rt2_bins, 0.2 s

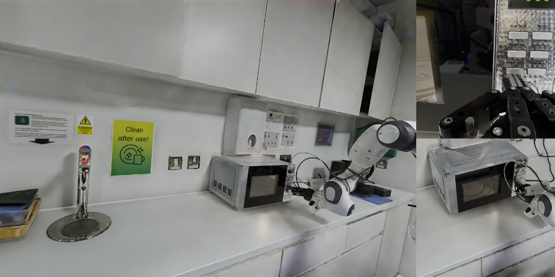R 665 -119 111, 100 7 -1, 7 -100 0, 0. Camera -116 964 474, 86 -51 -9, -50 -86 11

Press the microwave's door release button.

0 117 124 119 125 143 134 254
